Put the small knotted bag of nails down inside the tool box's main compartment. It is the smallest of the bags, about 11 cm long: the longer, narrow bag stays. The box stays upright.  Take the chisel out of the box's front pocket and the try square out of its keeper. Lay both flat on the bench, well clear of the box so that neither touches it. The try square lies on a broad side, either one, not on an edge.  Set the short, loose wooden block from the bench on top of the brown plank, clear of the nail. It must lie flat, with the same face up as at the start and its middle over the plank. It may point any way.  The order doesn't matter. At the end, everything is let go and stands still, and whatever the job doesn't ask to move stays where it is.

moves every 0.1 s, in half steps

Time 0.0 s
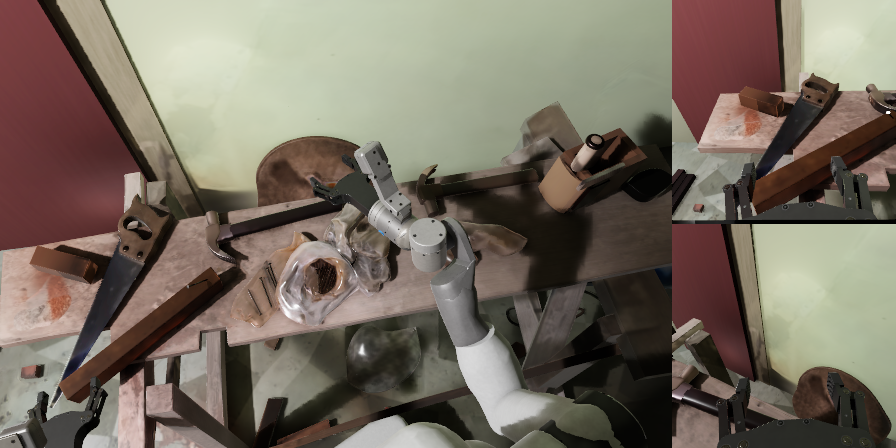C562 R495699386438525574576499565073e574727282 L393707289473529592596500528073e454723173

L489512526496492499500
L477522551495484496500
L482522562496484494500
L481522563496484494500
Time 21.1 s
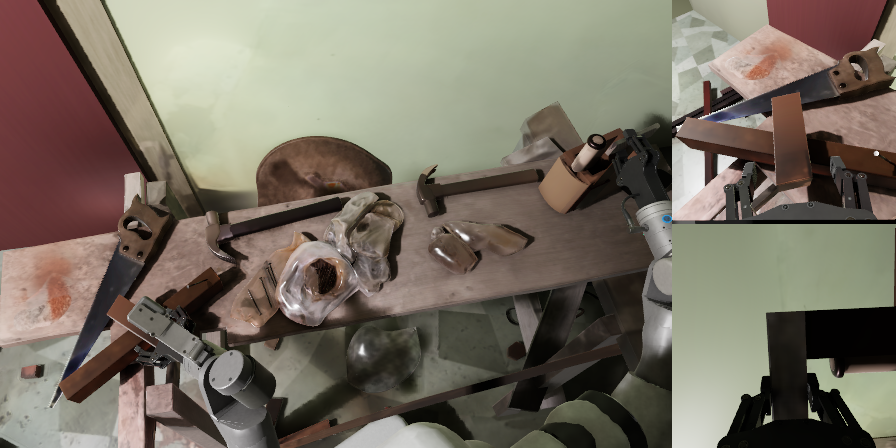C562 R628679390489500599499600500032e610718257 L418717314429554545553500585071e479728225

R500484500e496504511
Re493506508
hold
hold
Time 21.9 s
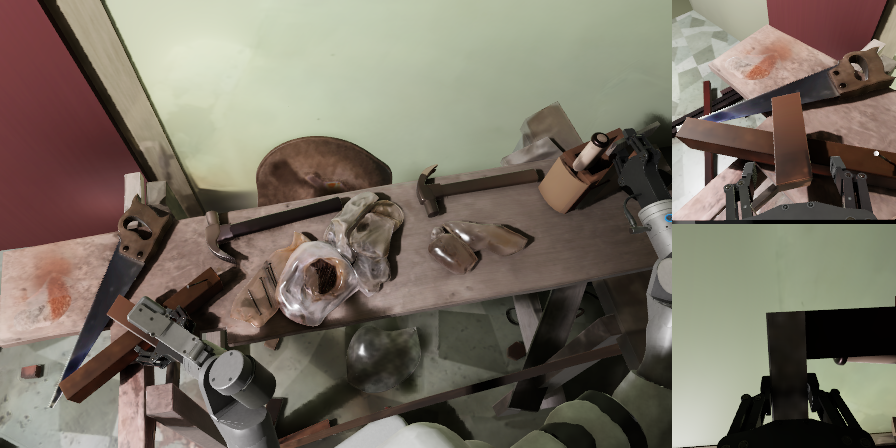C562 R626679388486504599504600497032e612717257 L418717314429554545553500585071e479728225

R493530478478486473490e525482496
R495530479478486473490e521486501
R494524481482486472490
R494528481480486472490
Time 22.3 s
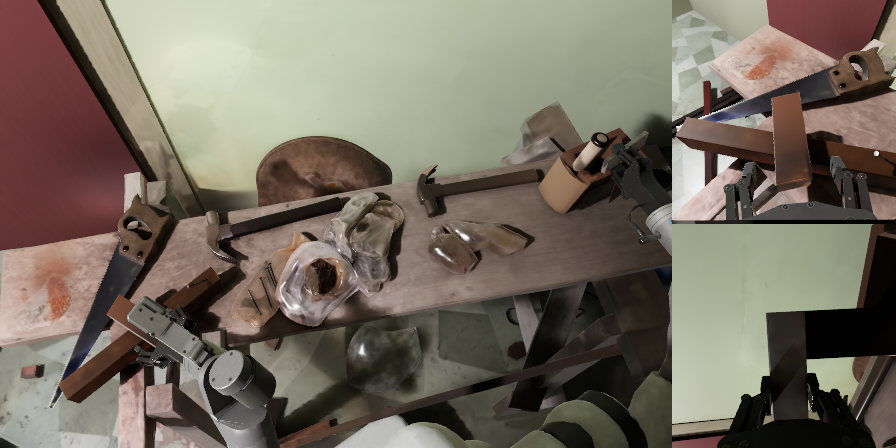C562 R625685385478520596522596485032e616714256 L418717314429554545553500585071e479728225

R493532478478484473490
R493530478479484471490
R495532479479486471490e528474499
R495534479480486472490e525474501
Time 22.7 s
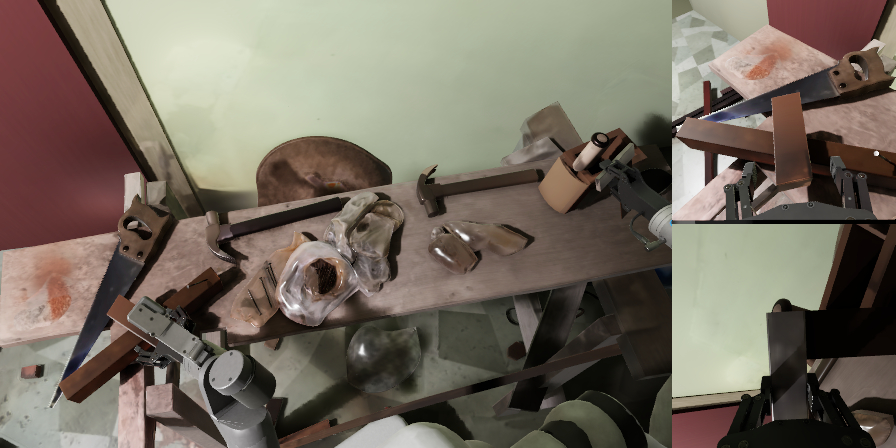C562 R622692380473541587545585474032e624706255 L418717314429554545553500585071e479728225

R495534479480486472490
R494540476479486471490
R493542478479484471490
R491544478479484471490
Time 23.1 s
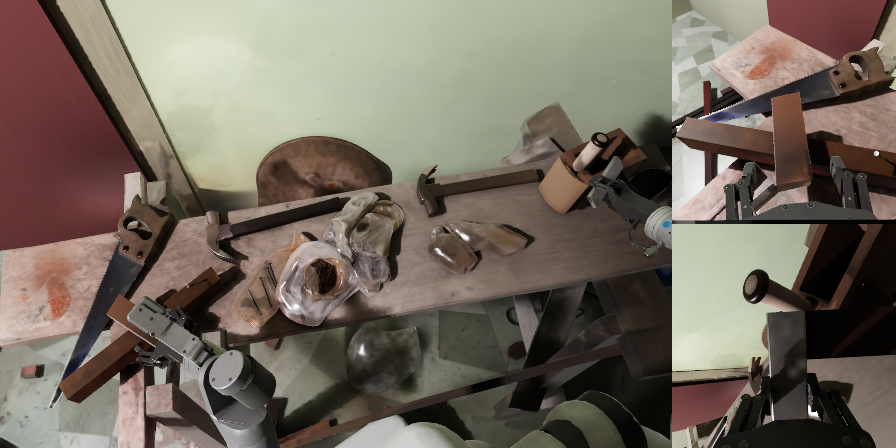C562 R621700375474558577564570469032e630699254 L418717314429554545553500585071e479728225

R493548478478484473490e539438486
R491550478478484473490e540430484
R496558475477484470490
R492560476479484471490
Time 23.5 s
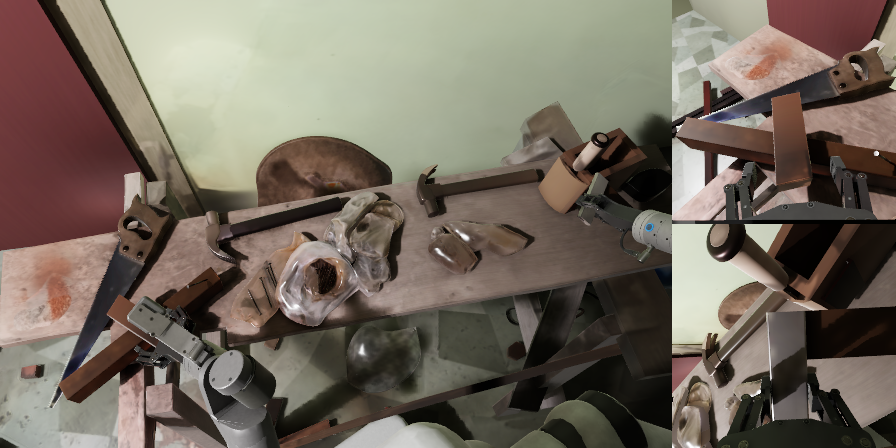C562 R619709371478571566578554468032e635690252 L418717314429554545553500585071e479728225

R492560476479486471490e525446502
R491560478479484471490e527438508
R494564475477484468490
R492564474477484470490
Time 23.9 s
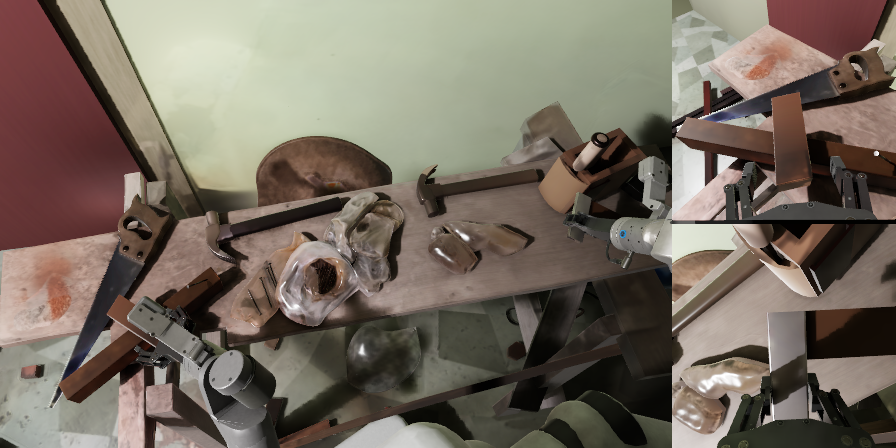C562 R617722367489585551591529472032e640679255 L418717314429554545553500585071e479728225

R490562475479484471490
R492560476479484471490e516448533
R492564476478484473490e514450537
R495562477480486474490
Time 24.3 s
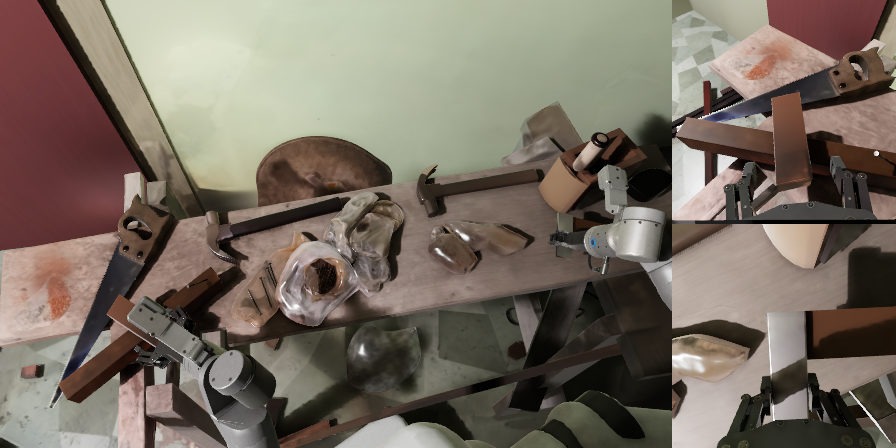C562 R615734362501593538598508480032e642672261 L418717314429554545553500585071e479728225

R499540485489492483490
R500532494495496492490
R503534499
R503534499
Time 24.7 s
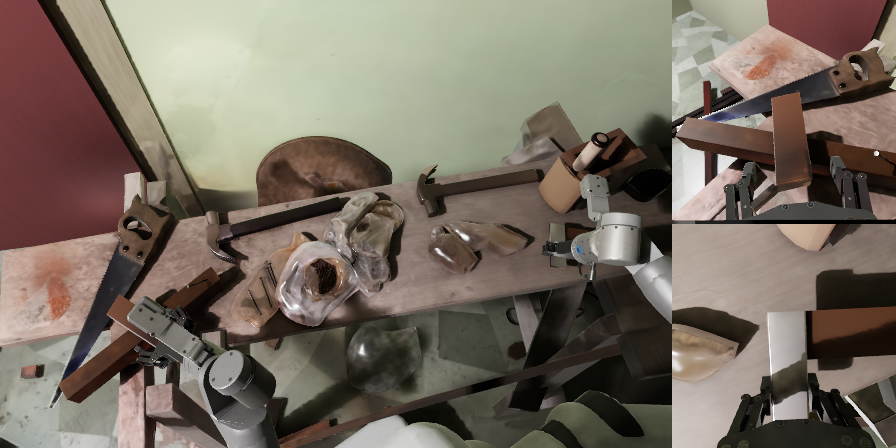C562 R615741361505594534599501483032e642671264 L418717314429554545553500585071e479728225

R503526499
R502520501
R502516501
R502514501
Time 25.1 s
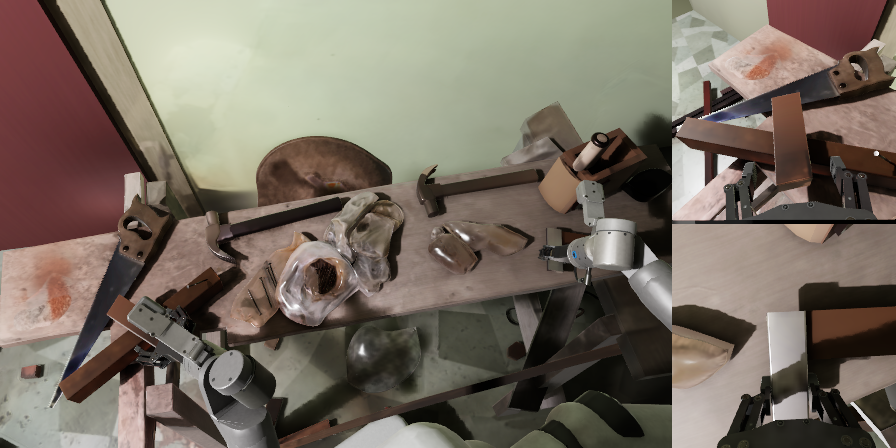C562 R615746360505594534598501483032e642671265 L418717314429554545553500585071e479728225

R502514501
R504514501499500497490
R504512501
R503506503
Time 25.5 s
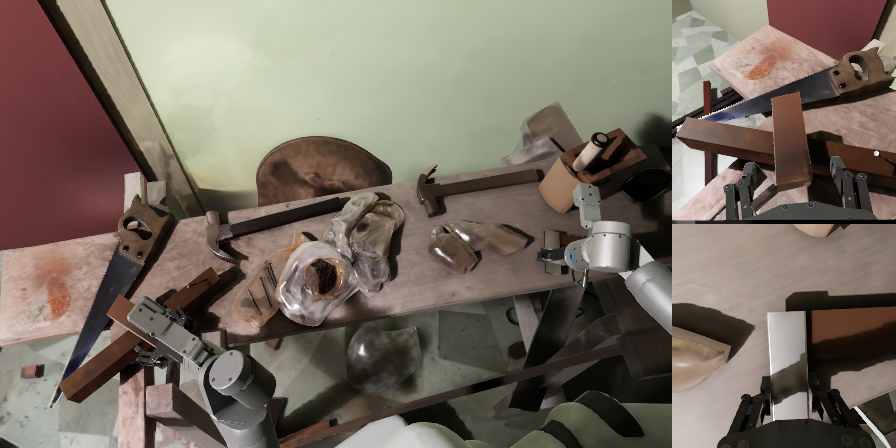C562 R615748360505594533599501483032e642671265 L418717314429554545553500585071e479728225

hold
hold
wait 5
R500500500500500500514
R500500500500500500513
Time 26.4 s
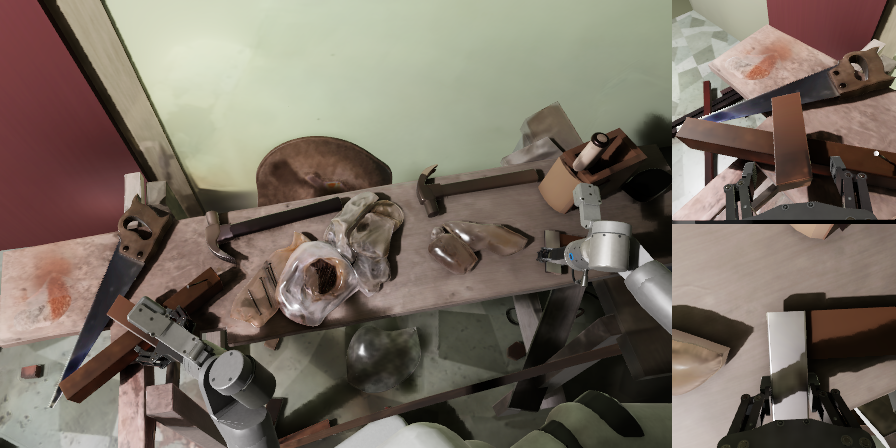C562 R615748361505594533599500483037e642671266 L418717314429554545553500585071e479728225

R500500500500500500511
hold
hold
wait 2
R501470498
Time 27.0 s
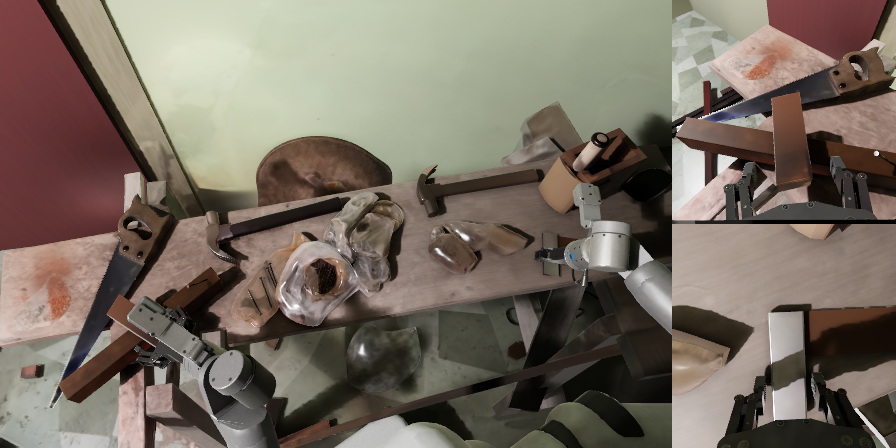C562 R615747361505594533598500483044e642671265 L418717314429554545553500585071e479728225

R501440498
R500426500
R502428501
R502458501
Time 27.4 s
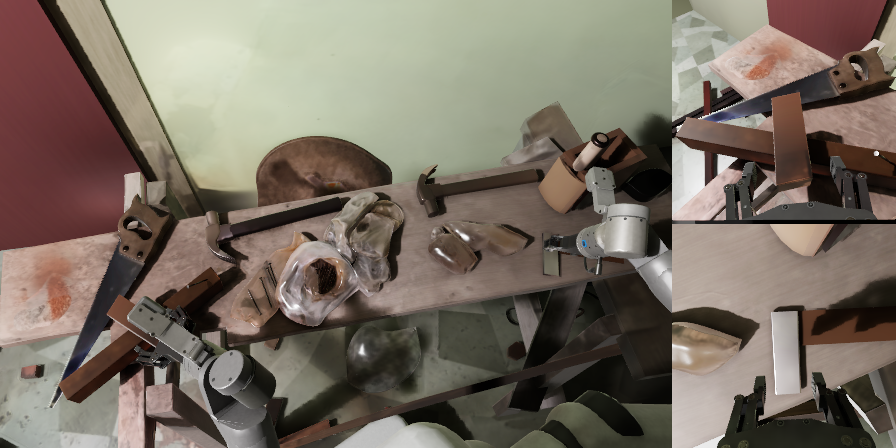C562 R615734361505594533598501482044e643669265 L418717314429554545553500585071e479728225

R502486501
hold
hold
R497502497
R497502497
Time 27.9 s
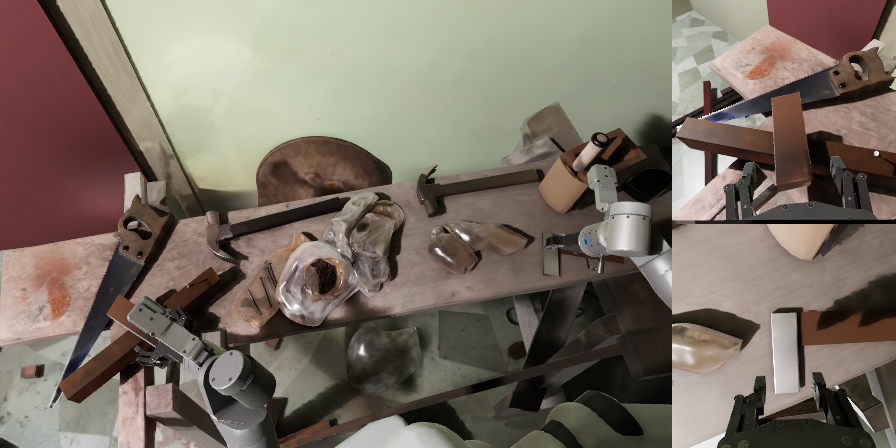C562 R615733361506594534598500483044e643669265 L418717314429554545553500585071e479728225

hold
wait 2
R505490510515496499500
R509478522532492501500
R506472524537492503505
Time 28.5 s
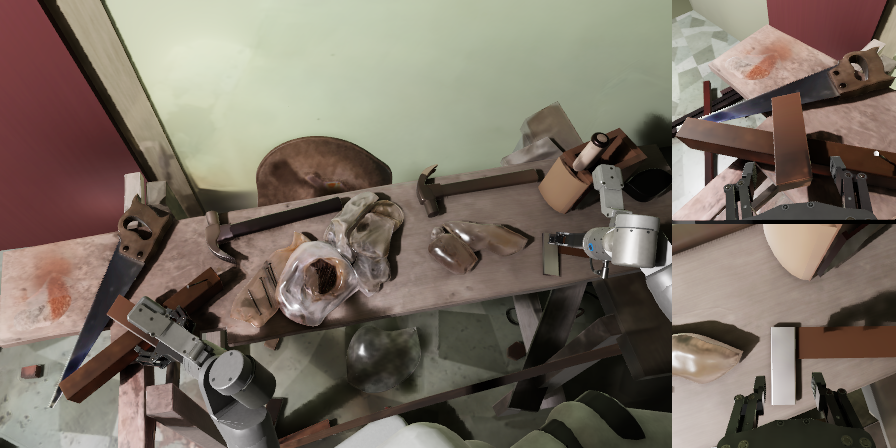C562 R617730364505588547599501487045e642674258 L418717314429554545553500585071e479728225

R506472525537494503505e486534438
R504472525537494505500e487520442
R510474520535492502500
R512474521535492502500
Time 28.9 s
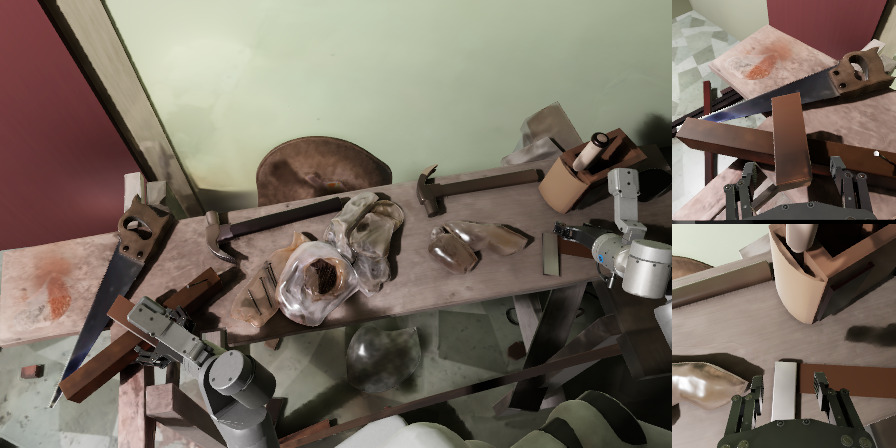C562 R618724370501572569600505494048e638679246 L418717314429554545553500585071e479728225

R511474523535494502500
R511474523535494502500
R509476522535492502500
R513478522535492502505
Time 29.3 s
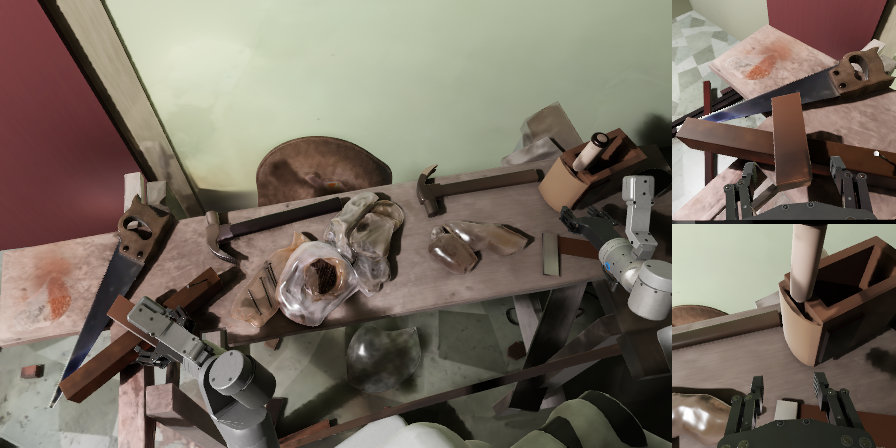C562 R620717375495550586600506502049e635682238 L418717314429554545553500585071e479728225

R516480521535494502505
R515478523535494502505
R513476524535494502500
R515476524535494502500
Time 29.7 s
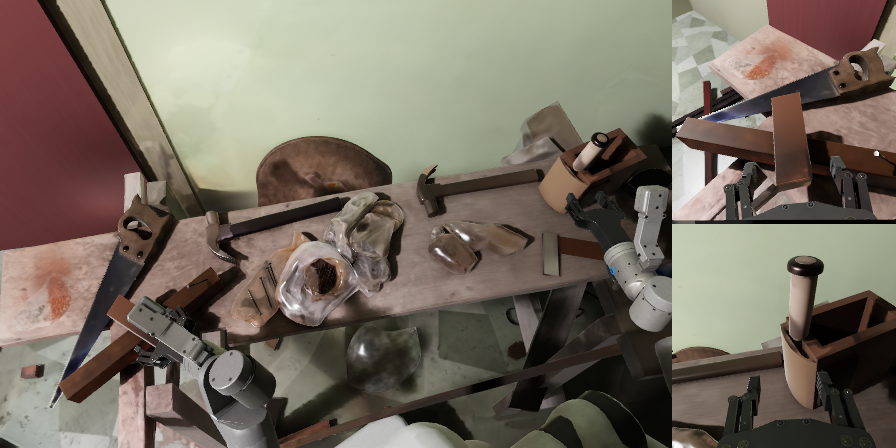C562 R622711380490526596599505510054e632686236 L418717314429554545553500585071e479728225

R515476524535492502500
R515476524536492500500e479550516
R515476524538494501500e479554524
R515474524537494503500
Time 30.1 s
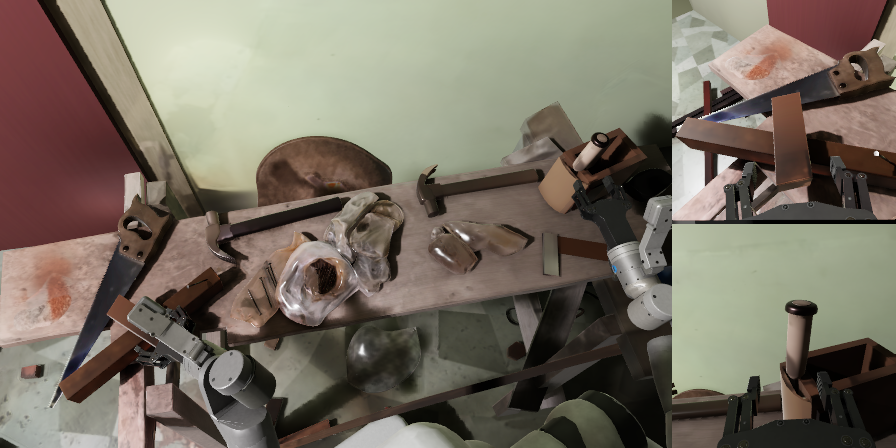C562 R624706385483499599599501517054e629694240 L418717314429554545553500585071e479728225

R514476526535494502500
R508484518521496501500
R504498508506500502500
hold
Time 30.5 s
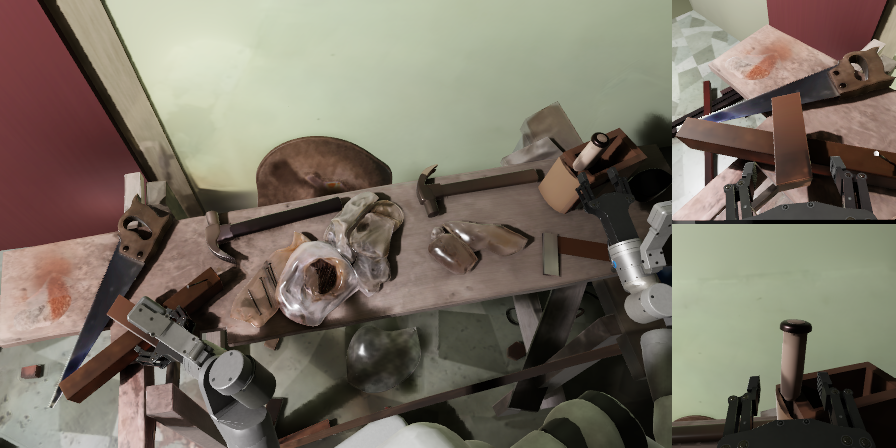C562 R626703387481487597598500519054e628699245 L418717314429554545553500585071e479728225

hold
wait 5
R496498522508500501507
R492498540514500503507
R486496544514500503500
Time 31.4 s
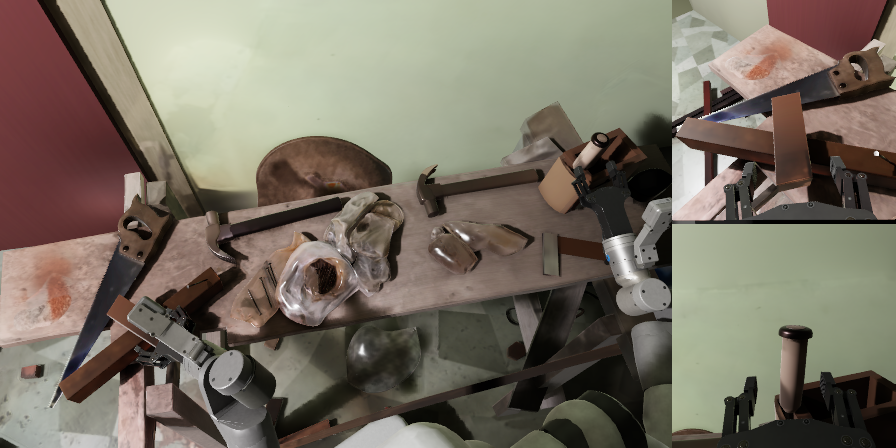C562 R625703392482480596598500518060e627702250 L418717314429554545553500585071e479728225

R491496526508500501500
R494498521508500501500
R496498522508500501500
R494498523508498503500
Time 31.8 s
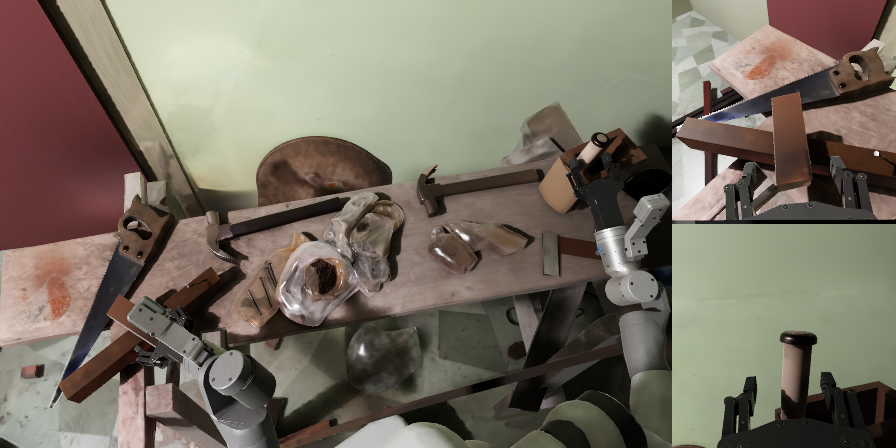C562 R624703396482475595598500518061e625705256 L418717314429554545553500585071e479728225

R493496519506498502500
R496496516506500502500
R495496515506500500500
R494498517506500500500
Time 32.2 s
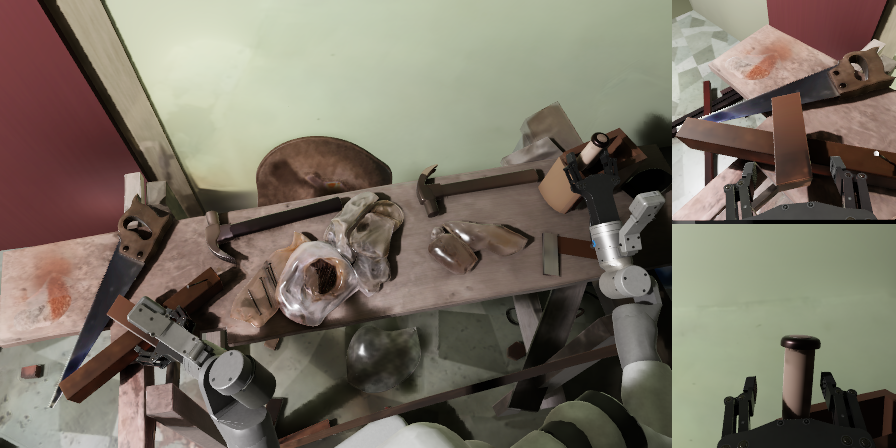C562 R623703400483470594598500518061e624707260 L418717314429554545553500585071e479728225

R495498515
R497498509502500501460
R497496503502498501460
R499498502501498498460
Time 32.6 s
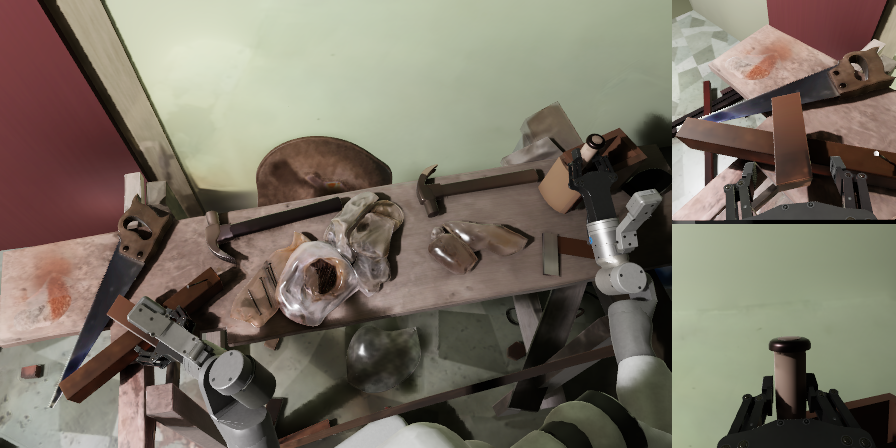C562 R623703401483469593598500518028e623708262 L418717314429554545553500585071e479728225

R499498502501500498471
R500498500500500500475
R500498500500500500475
R498498499500500500475
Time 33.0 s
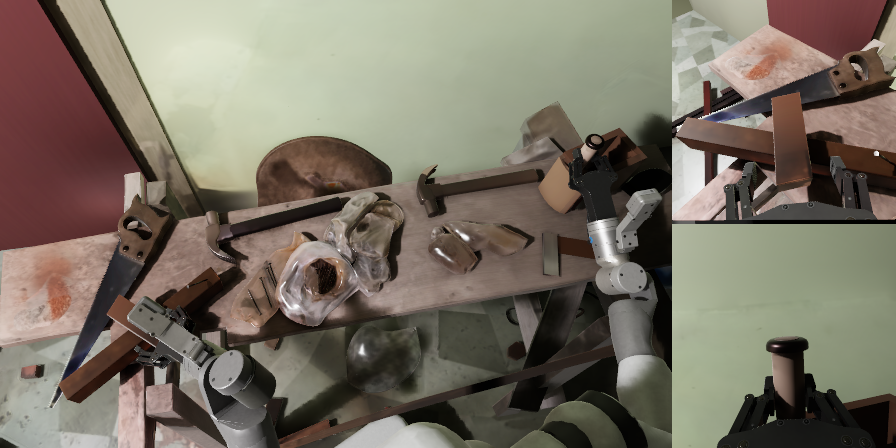C562 R623702401483469593598500518026e623708262 L418717314429554545553500585071e479728225

hold
hold
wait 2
R500472500
R500444500
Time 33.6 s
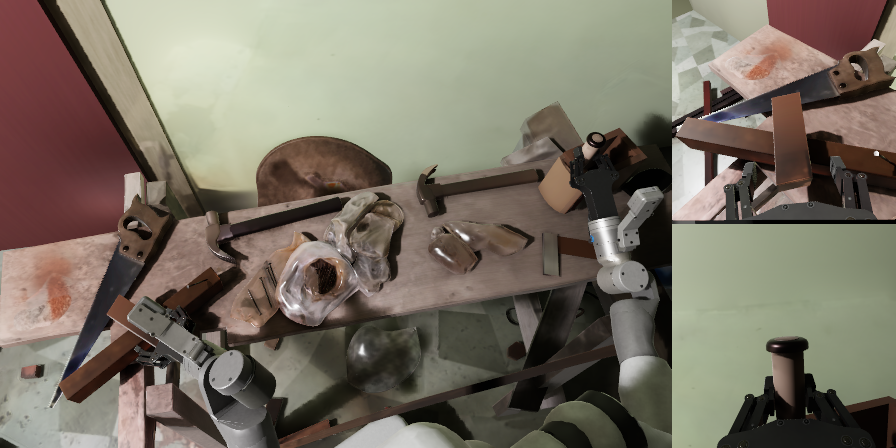C562 R623699401483470594598500518026e624707261 L418717314429554545553500585071e479728225

R500426500
R498428499
R498456499
R498484499
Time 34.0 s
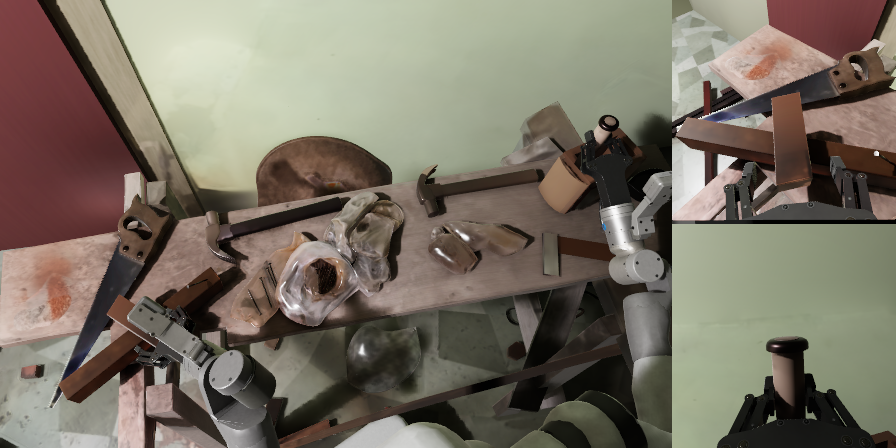C562 R623689401483469593598500518026e627704259 L418717314429554545553500585071e479728225

hold
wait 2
R476516496493496495490
R452534491489492490490
R436544488487488489490
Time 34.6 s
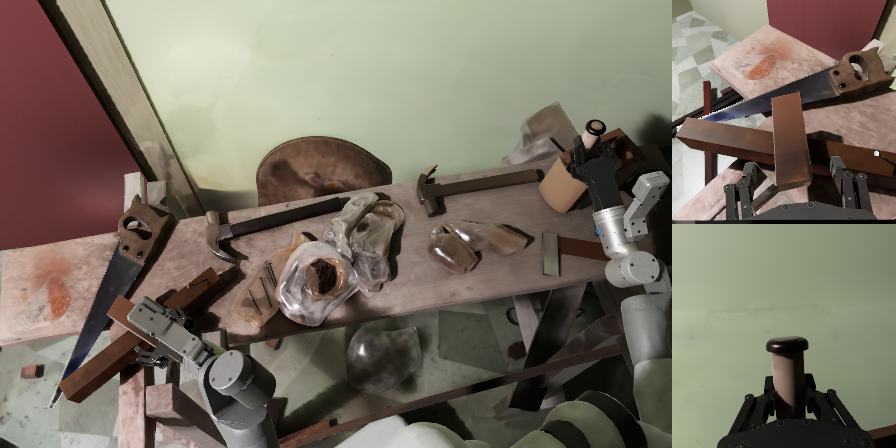C562 R617693400478475594598496522026e627703258 L418717314429554545553500585071e479728225

R460532492491492495490
R460532492492492493490
R448540490490490488490
R442544490488490487490
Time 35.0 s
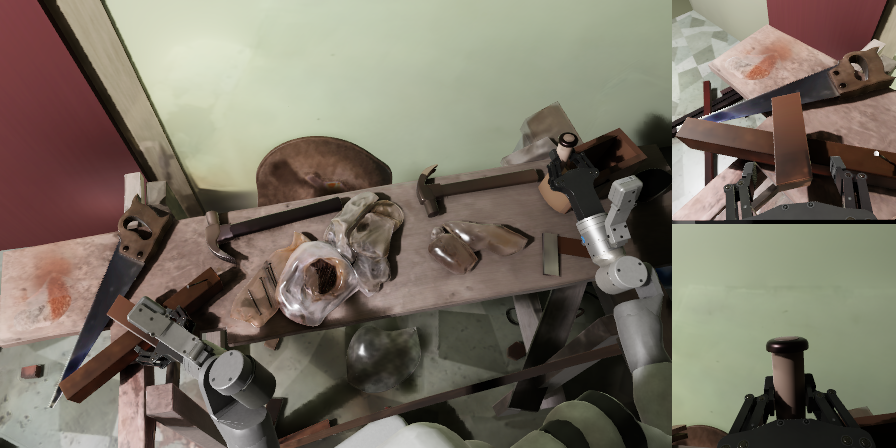C562 R608700398471483594596492528026e629701257 L418717314429554545553500585071e479728225

R444544490484486486490
R445546489479482482490
R457540491477480477490
R470532494477478477490
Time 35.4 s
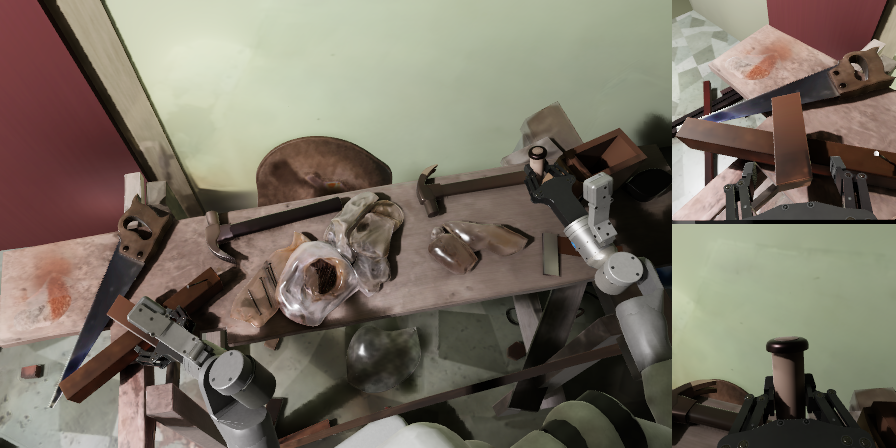C562 R598709396458502591589485542026e633695257 L418717314429554545553500585071e479728225

R481526495479478475490e523462519
R486526497477480475490e520464522
R488524498477482477490
R488522498477480477490
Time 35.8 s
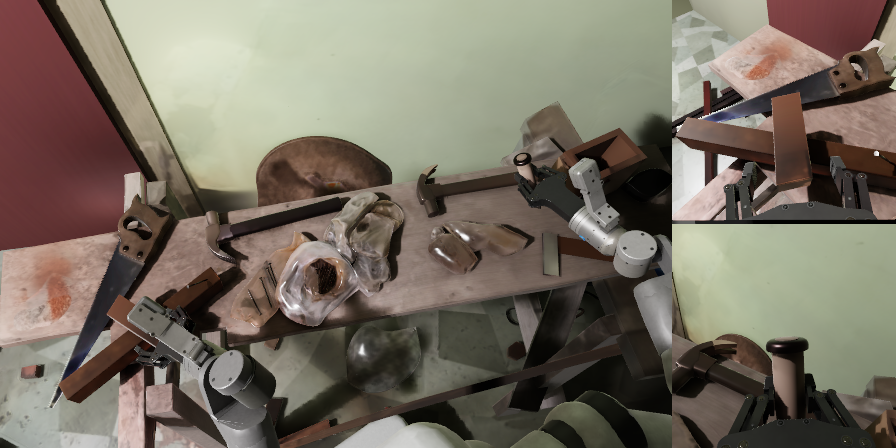C562 R594715395447526581579479558026e637687263 L418717314429554545553500585071e479728225

R488526498477480477490
R488526498477480475490
R486528497477478475490
R488526498477480477490
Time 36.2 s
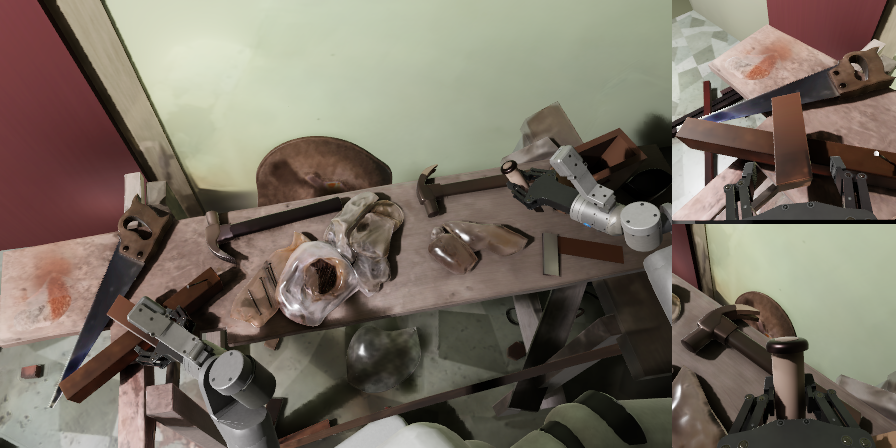C562 R591721394442548566565478573026e640678272 L418717314429554545553500585071e479728225

R490526498477480477490
R488526498477480477490
R490526498477480475490
R488526498477480475490
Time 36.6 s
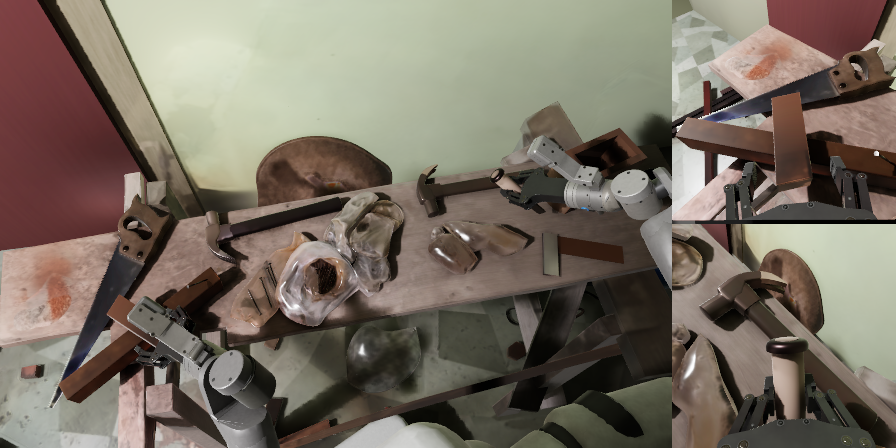C562 R588726393444568547550482585026e639669284 L418717314429554545553500585071e479728225

R488526498477480477490
R488526498477480477490
R490528498475480474490
R491528497475480474490
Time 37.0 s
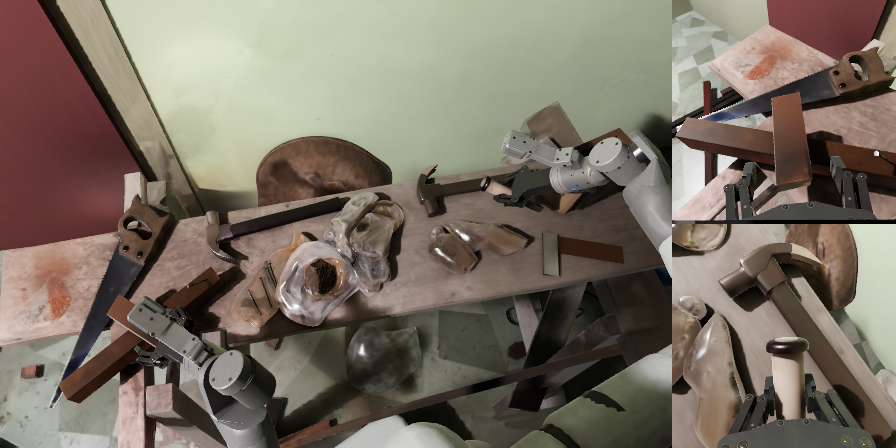C562 R585732392451583526534491594026e633660298 L418717314429554545553500585071e479728225

R492532497477480477490
R492534497477480477490
R496538499486488484490
R500538500496496494490
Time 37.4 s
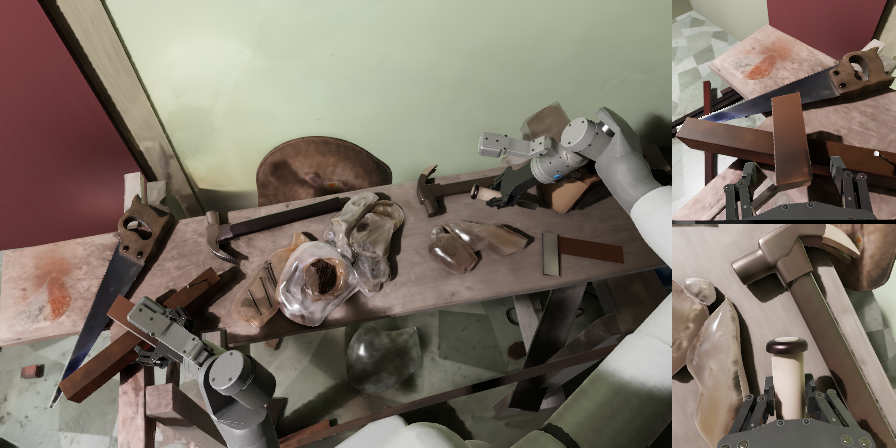C562 R583738392459591510522499597026e624653311 L418717314429554545553500585071e479728225

R508538496
R504528499497500497490
R503522499
R502518501
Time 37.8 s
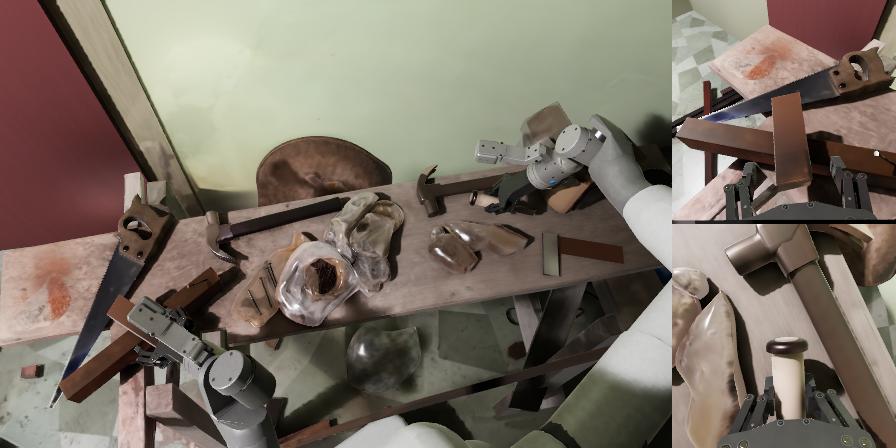C562 R583743392460591509522500597026e622653313 L418717314429554545553500585071e479728225

R503516499
R502516501
R502516501e487490512
R503514499499498497490e488488510
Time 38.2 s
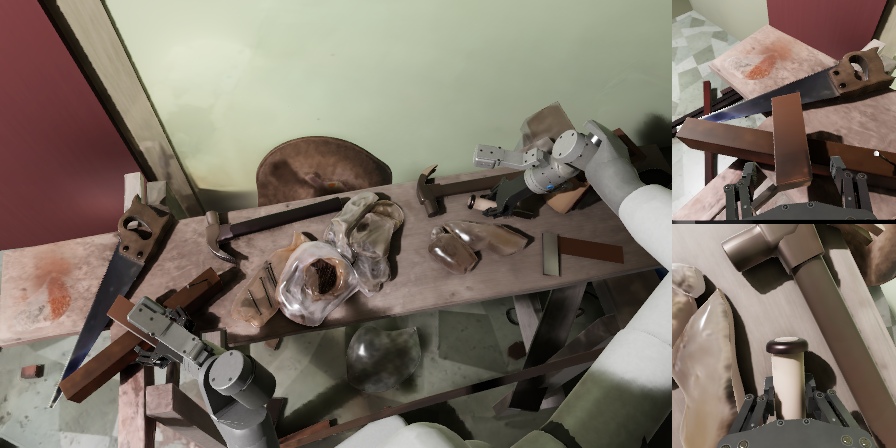C562 R583747391460591508522501597026e621652314 L418717314429554545553500585071e479728225

R506504502
hold
hold
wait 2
R500500500500500500514
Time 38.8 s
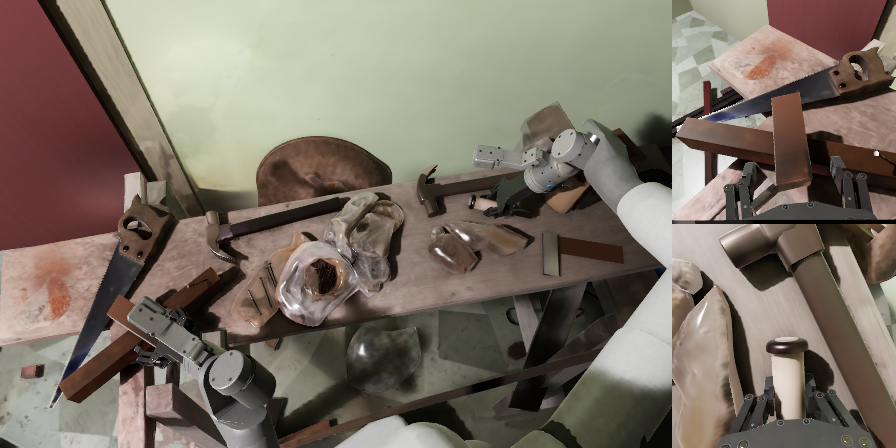C562 R584747392461592508522501598027e620652315 L418717314429554545553500585071e479728225

R500500500500500500514
R500500500500500500512
hold
hold
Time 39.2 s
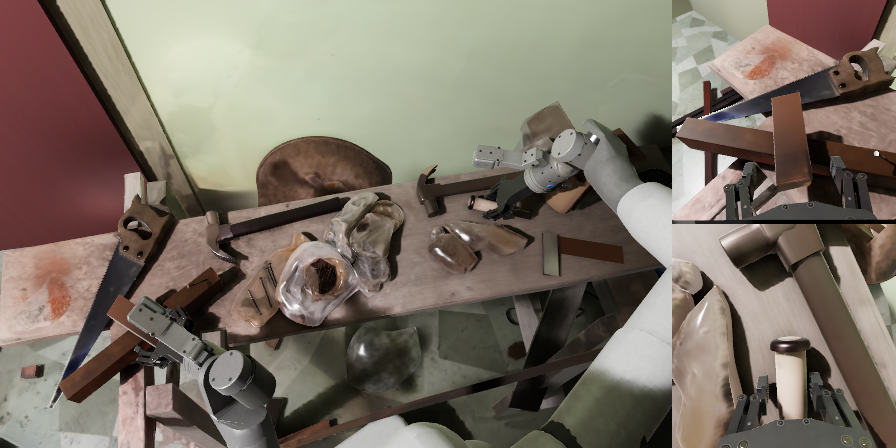C562 R584747392461592508522501598039e620652315 L418717314429554545553500585071e479728225

hold
hold
R500472500500500500506
R500444500500500500506
R496428505503502503509
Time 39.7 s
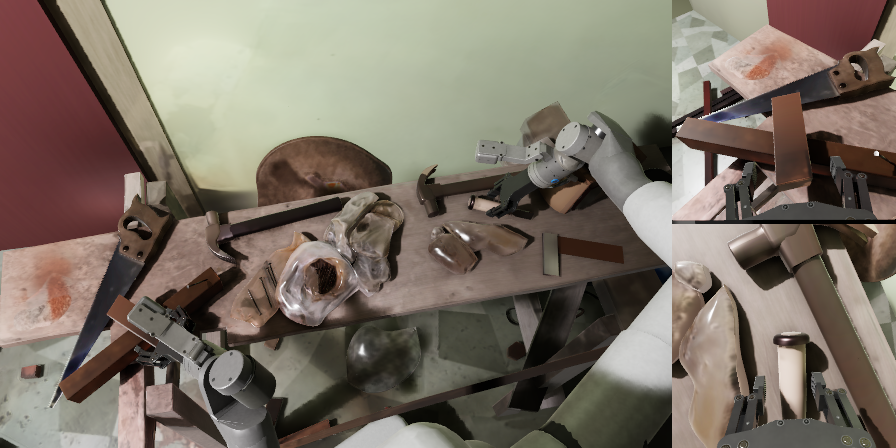C562 R584741391462592507521501598045e622651313 L418717314429554545553500585071e479728225

R494428504503502503507
R494454504
R494482504
hold
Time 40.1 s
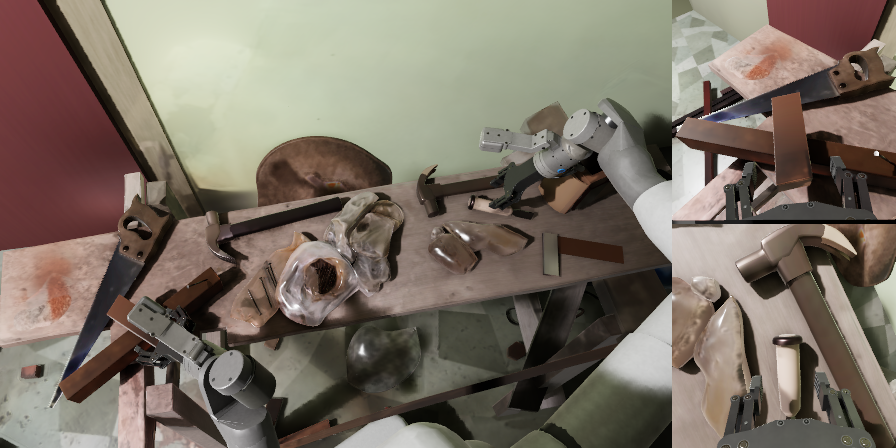C562 R584733392461592509522500598050e625652309 L418717314429554545553500585071e479728225

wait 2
R489500473502510505506
R477502445504522508506
R467498444504520512500
R462492446508518513506
